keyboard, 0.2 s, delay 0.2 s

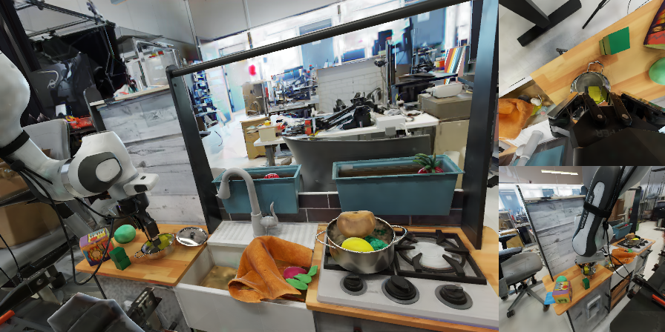R -375 383 629, 7 100 6, -68 0 73, 38. Camera 537, -6 31 95, 98 20 0

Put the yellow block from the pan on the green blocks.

-
